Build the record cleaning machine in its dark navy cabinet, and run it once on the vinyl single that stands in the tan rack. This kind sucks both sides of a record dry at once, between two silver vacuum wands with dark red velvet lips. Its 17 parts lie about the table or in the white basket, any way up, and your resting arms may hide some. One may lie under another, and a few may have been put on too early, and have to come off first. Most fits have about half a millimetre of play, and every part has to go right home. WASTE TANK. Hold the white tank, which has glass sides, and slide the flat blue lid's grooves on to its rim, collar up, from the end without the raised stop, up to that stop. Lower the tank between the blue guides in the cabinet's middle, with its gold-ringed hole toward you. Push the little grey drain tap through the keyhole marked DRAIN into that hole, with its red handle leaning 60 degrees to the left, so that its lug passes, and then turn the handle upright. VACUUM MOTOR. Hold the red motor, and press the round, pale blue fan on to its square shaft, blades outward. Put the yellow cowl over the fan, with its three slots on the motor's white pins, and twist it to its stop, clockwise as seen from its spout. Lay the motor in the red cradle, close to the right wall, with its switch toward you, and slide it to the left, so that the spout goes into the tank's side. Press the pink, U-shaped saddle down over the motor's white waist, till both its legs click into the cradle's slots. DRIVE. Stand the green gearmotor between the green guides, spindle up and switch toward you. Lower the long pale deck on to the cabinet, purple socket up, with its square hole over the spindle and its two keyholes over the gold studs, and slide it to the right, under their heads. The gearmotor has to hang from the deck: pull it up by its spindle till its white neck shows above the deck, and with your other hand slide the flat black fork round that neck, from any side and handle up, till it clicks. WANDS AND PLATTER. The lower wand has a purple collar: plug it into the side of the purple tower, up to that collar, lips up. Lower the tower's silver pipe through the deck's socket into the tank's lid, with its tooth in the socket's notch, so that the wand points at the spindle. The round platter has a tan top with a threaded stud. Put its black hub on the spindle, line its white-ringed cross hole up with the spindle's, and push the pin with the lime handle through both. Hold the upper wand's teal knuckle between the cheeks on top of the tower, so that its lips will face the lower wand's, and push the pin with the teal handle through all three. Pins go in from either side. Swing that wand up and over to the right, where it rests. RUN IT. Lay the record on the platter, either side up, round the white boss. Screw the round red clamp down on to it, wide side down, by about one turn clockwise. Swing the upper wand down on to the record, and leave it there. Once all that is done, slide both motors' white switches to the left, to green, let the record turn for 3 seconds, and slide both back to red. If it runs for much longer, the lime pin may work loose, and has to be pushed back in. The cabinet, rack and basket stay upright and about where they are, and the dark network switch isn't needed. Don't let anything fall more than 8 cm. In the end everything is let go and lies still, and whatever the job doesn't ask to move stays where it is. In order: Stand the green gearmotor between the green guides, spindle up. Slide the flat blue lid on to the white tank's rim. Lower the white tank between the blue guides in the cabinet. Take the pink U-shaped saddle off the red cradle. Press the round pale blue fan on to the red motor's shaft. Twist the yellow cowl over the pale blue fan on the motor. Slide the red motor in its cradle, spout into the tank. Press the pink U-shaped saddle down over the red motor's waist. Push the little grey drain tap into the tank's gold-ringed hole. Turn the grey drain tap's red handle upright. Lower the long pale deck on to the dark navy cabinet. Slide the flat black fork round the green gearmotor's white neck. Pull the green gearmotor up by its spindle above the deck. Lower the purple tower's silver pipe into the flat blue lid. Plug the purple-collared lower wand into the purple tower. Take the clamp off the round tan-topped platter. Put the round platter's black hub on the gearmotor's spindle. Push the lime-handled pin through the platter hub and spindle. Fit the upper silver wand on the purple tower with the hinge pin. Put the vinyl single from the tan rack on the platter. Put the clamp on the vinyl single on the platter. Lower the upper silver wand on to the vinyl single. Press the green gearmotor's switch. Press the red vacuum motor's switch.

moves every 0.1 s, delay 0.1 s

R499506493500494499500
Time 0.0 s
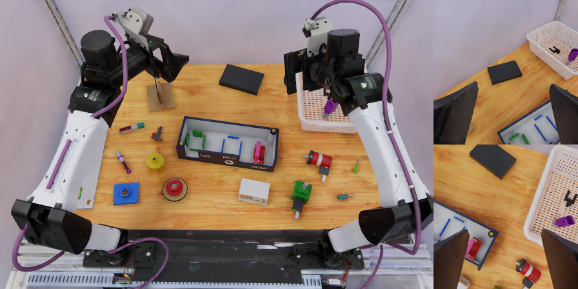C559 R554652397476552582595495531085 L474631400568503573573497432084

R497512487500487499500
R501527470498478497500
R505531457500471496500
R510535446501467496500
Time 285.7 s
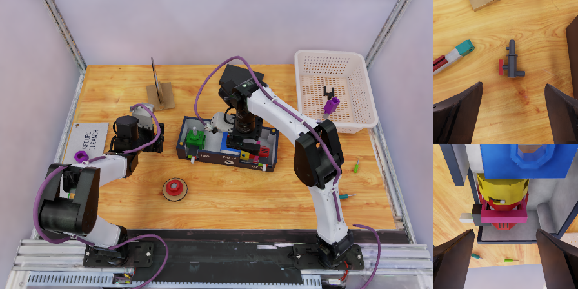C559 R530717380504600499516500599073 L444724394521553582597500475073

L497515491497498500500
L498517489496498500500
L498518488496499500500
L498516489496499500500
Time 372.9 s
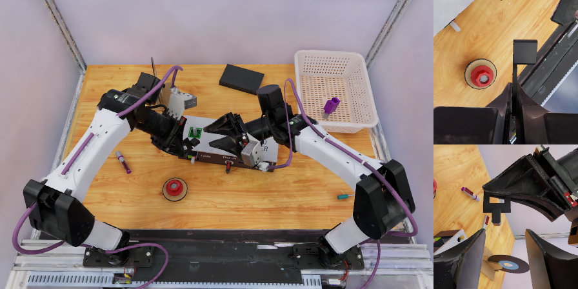C559 R493674359406518470473409531047 L476685355563577506558457431003

R499513484495495499500 L498500482499508495497
R499512485495495499500 L499500485497505497497
R499511486495496499500 L499500488497503497497
R499511486495496499500 L499500489496502497497
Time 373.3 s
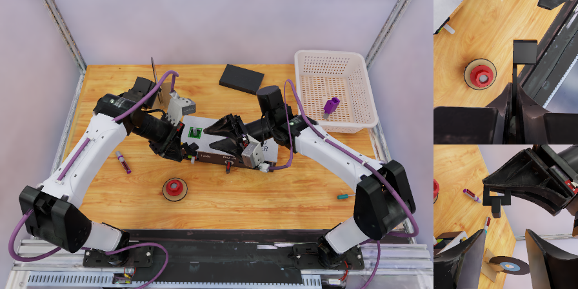C559 R493675358407518469472409531047 L476685352566575503551458425003

R499510488496496499500 L500500489496502497497
R499506492497498500500 L500499489496502498497
R500502496 L500499490496502498497
R500502499 L500499492497501499497
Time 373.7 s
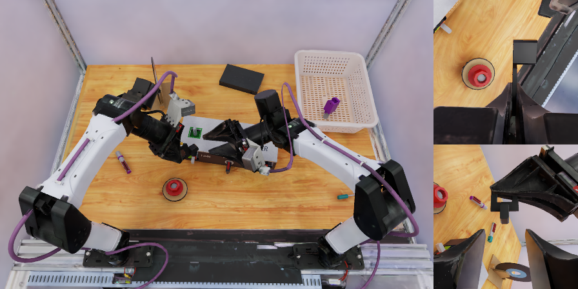C559 R493677354408518466470411534047 L476685351567574501550456425003

R500498501 L500500495
R499496502 L500500498
R499496502
R500497502
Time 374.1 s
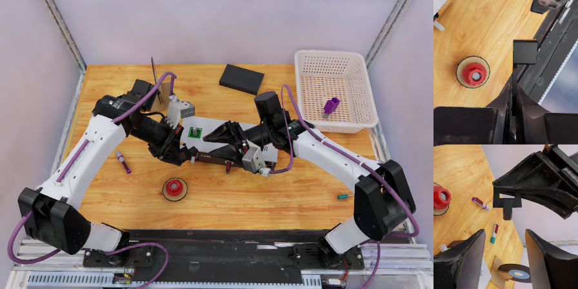C559 R493678354408517465470411535047 L476685349568574499549454426003

hold
hold
hold
R494499500
R487498499500501501500
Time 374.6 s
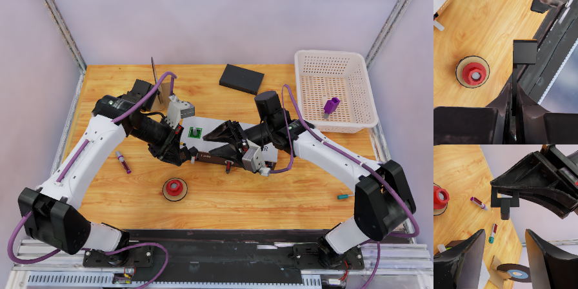C559 R493677354408517466471411534047 L476685349568574499549454426003

R488498499
R487501499
R488505502
R488507502500503499500
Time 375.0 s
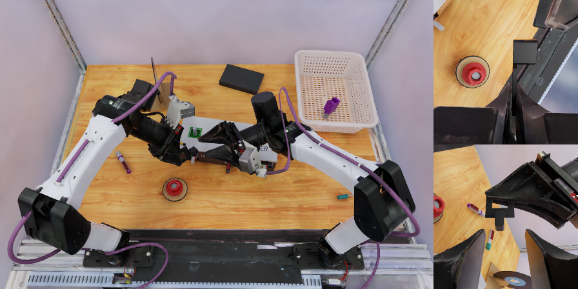C559 R489676352408515464472410534047 L476685349568574499549454426003

R488508502500503498500
R490510502499503498500
R491512503499503497500
R492514502499503497500
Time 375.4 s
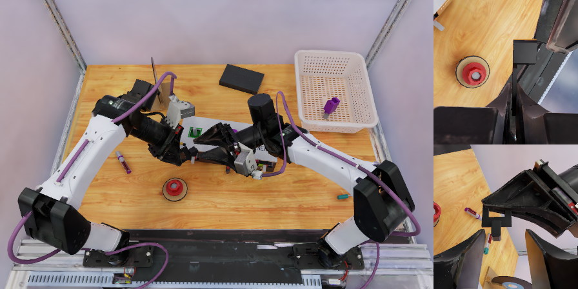C559 R487675350408514463473410533047 L476685349568574499549454426003

R492514502499503497500
R494515504499503497500
R496514506499503497500
R497513508499503497500
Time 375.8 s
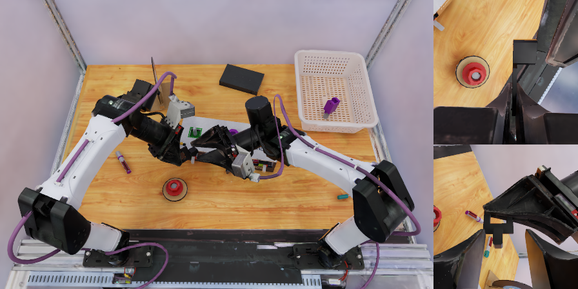C559 R485675349409514462473410533047 L476685349568574499549454426003

R497513508499503496500
R497513508499503496500
R498513508499503496500
R498512507499503497500
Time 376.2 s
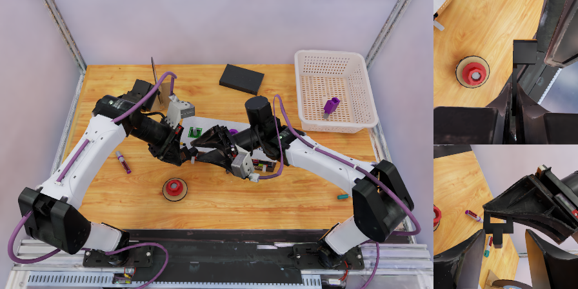C559 R485676349408514463472410534047 L476685349568574499549454426003

R499507505500502498500
R499502503
hold
hold
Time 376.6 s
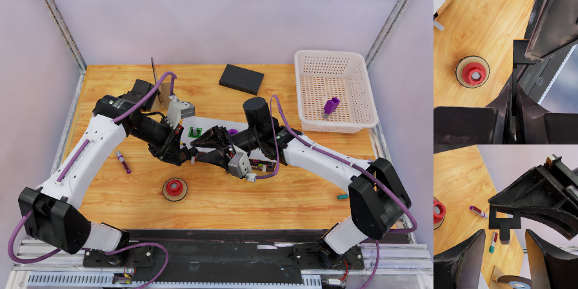C559 R485679350408516465471411535047 L476685349568574499549454426003

hold
R500498499
R500498499
R500498499
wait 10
R500498500500500500460
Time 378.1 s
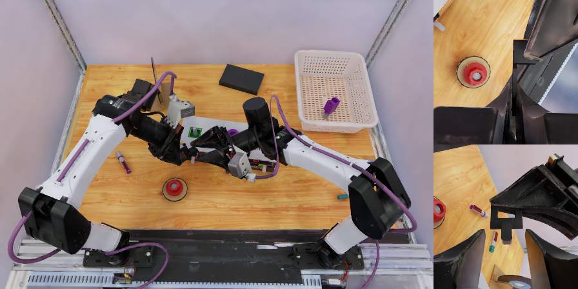C559 R485679351408517465470411535047 L476685349567574499549455426003

R500498500500500500460
R500499500500500500464
R500500499499500500489
R500500499499500500489
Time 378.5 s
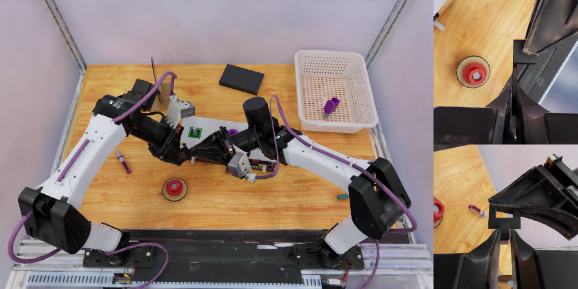C559 R484679351408517465471411534012 L476685349567574499549455426004

R500500499499500500489
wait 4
L500500500500500500514
L500500500500500500509
L500500500500500499508
hold
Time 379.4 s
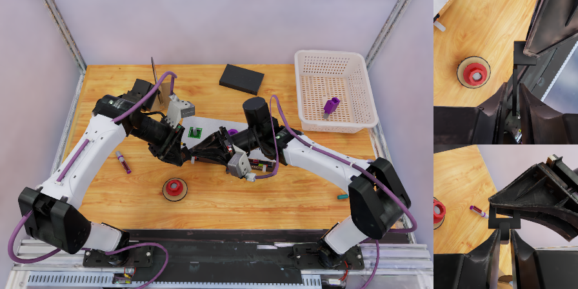C559 R484679350408517465470411536012 L476685349567574499549455426014

hold
hold
L499501498
L499501498
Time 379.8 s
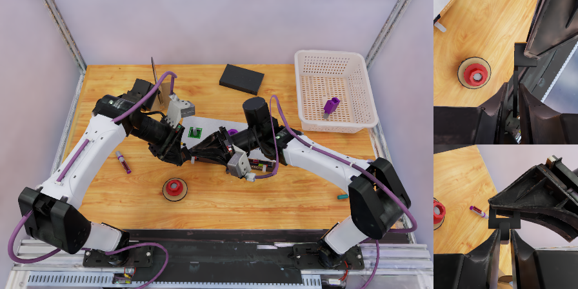C559 R484679350408516465471411536012 L476685350568574500549455425013

hold
L500501498
L500501497
L500501497
L500501497
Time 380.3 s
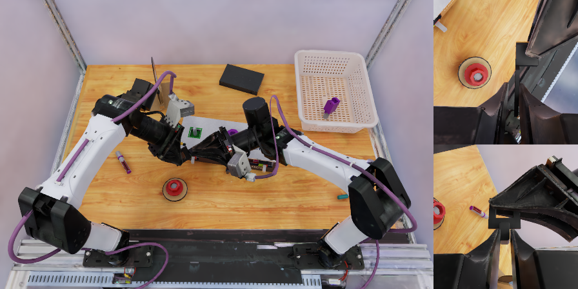C559 R484679350408516465471411536012 L476685350568574500549455426013

L500501498
L500501498
L500501498
L500501498
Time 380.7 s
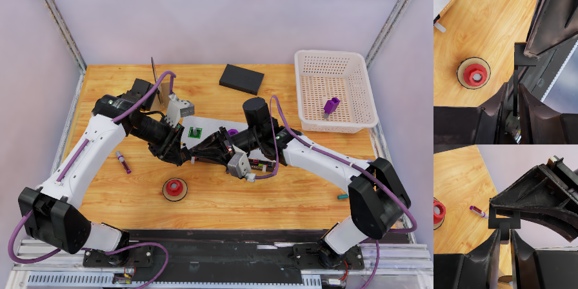C559 R484679350408516465471411536012 L476685350568573500549454426013

hold
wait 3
L495497496499501501500
R501500501 L491494493498502501500
R501502502498502498490 L484485493498502501500
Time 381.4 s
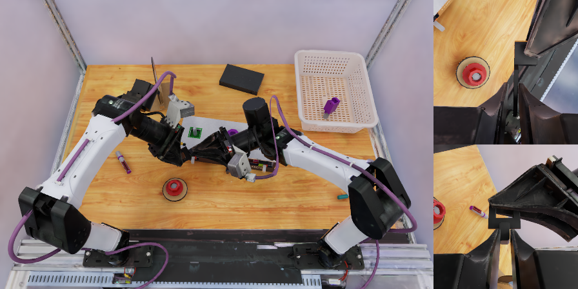C559 R484679350408516465471411535012 L475685349568574499549453426013

R501504504496504496490 L479476495
R502508509488514489490 L481467500505503498500
R503513514480523483490 L484466503507503496500
R504515517470536474490 L490470502509503494500
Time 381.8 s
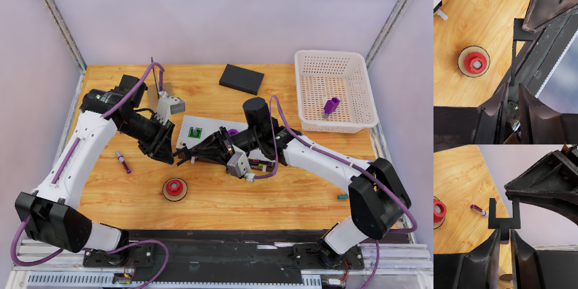C559 R484679351408517466470412536012 L470681348567574499550453427013

R505517517462545468490 L493471503510502493500
R505514518459551466490 L491477504510499494500
R506507523460556466490 L486479505510496495500
R507502526463561471490 L477485508508491496500
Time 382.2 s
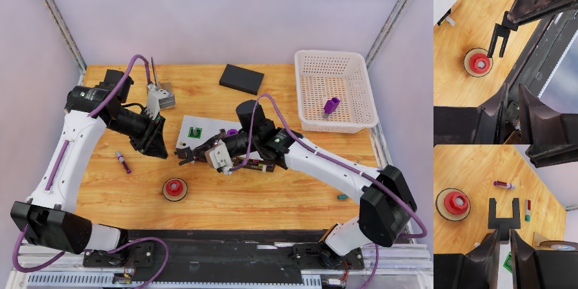C559 R484682353408537491468438571012 L466673350571570506549456425013

R509505527464565474490 L472490509505488498500
R509513528467569478490 L466495511503486499500
R511515528471572481490 L464499511501485500500
R511510529479575488490 L459501513500483500500
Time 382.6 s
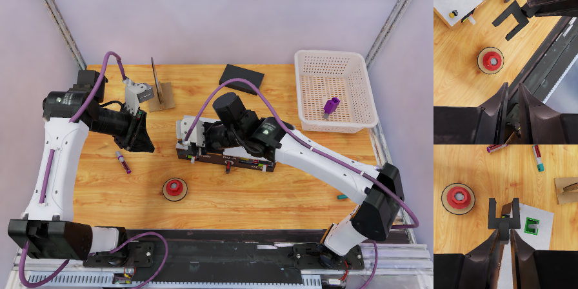C559 R482679358422558522501467594012 L457670353571567521559459431013

R511504528486577493490 L456502513500481500500
R509498530495577501490 L450502515500478500500
R507493531503577507490 L445502516500476500500
R503495532511573515490 L442502517500475500500
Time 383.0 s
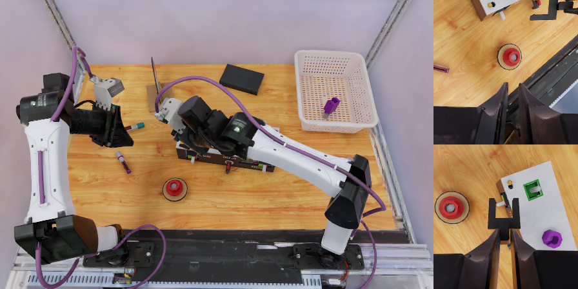C559 R480680363451569552555479580012 L442670358563568538575459448013

R500496532519569521490 L442502518500475500500
R500511530525561525490 L456502516500482500500
R498522528529555527490 L470501514500488500500
R499534525531548525490 L484499511501494500500
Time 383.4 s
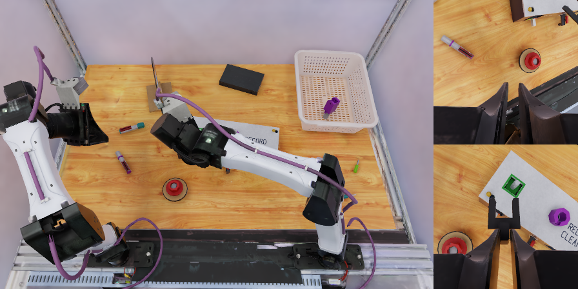C559 R478684368480558579591482536012 L425671361552568552585458469013

R501543521530543522490 L492498508501497500500
R501541517526536518490 L494498507
R502535514524530514490 L495498507
R502519511519522510490 L495498507
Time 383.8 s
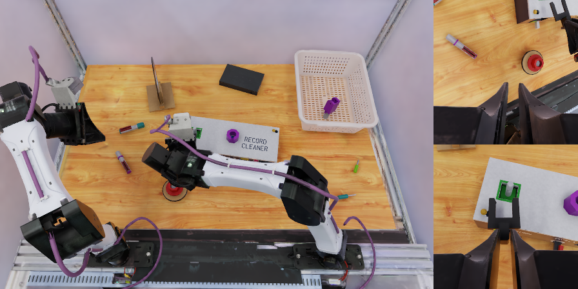C559 R477700372502540591600492501012 L424672361551568553586458471013

R503510508515516506490 L495498507
R504500505512511504490 L496498506
R503494504510508502490 L497497505
R502493503509506501490 L498496503
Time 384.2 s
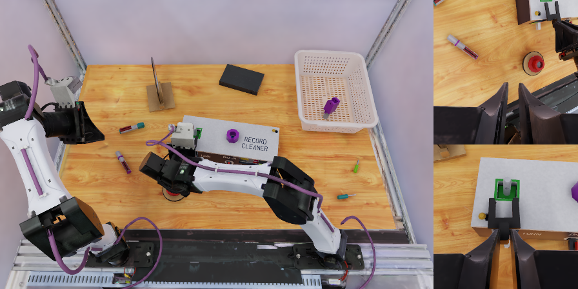C559 R477707374510535593599499490012 L423672363551568553586458472013

R501495503509506501490 L499497501
R501502503509506500490
R502509503508506500490
R504514502508505498490
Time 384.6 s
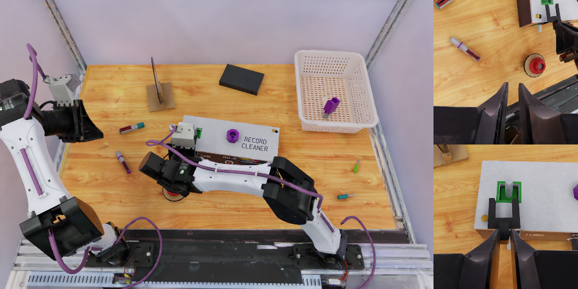C559 R476706374510533594599502489012 L422671363550567554587459472013

R506518501507505496490
R506513501507505496490
R505506502507505497490
R505502502507505497490
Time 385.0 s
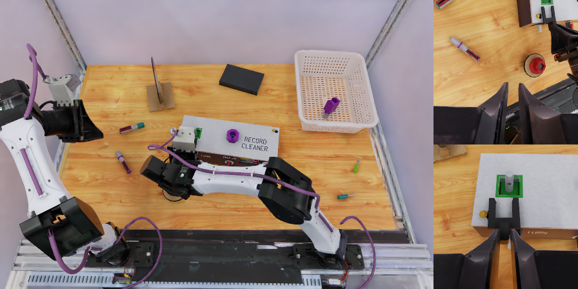C559 R476711374510533594599502489012 L422671363550567554587459472013

R506500502507505497490
R506500501507505496490
R506500501507505496490
R506500501506505496490
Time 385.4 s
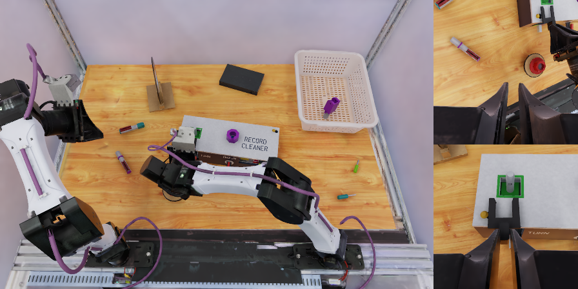C559 R476711374510532594599502488012 L422671363550567554587459472013

R506499501505504497490
R505496502504503498490
R504494502503503500490
R502495501
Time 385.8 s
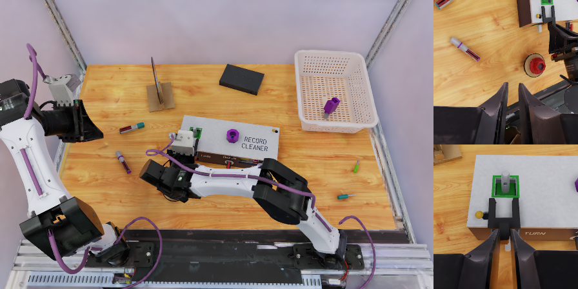C559 R477712374514528595599499486012 L422671363550567554587459472013

R500497501
hold
hold
R499498500
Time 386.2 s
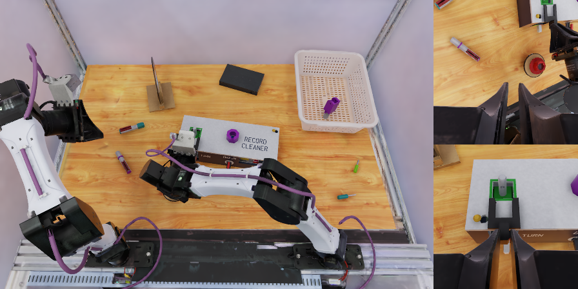C559 R478711374516526595599500484012 L422671363550567554587459472013

R498498500
R498499500
hold
hold
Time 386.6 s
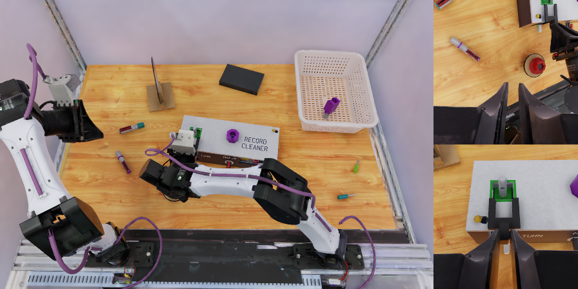C559 R478711374516526595599500484012 L422671363550567554587459472013

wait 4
L505502505501505506508
L510505510502510511508
L527507521504523520507
L540508531507533528500
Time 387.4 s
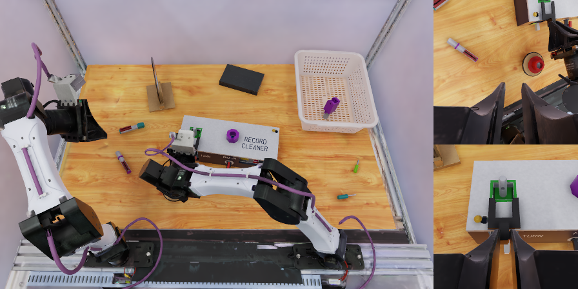C559 R478711374516526595599500484012 L426672364552569551585460467020

L550507539512542533500
L552504544517545535500
L549502543519544533500
L546502543520543530500
